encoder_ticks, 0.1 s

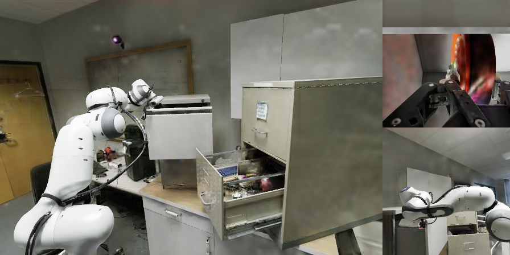R joints 35 28 -15 -62 -27 96 84, 709 168 519, 31 -48 -82, 86 51 4, 41. Camera -173 -562 784, 81 54 -23, 55 -84 -5
2449,2368,1873,1344,1739,3141,2999,41

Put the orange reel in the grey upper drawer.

2457,2362,1869,1317,1724,3142,3008,1
